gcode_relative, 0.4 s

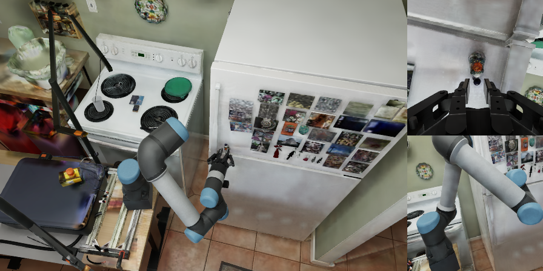R 475 24 300, 33 92 -20, -93 29 -23, 22. Camera 326 -713 1481, 4 58 -81, 100 -6 0

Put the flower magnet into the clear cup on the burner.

G91 G1 X3.1 Y13.0 Z-0.3 A-0.4 B-1.9 C0.0 S21.9
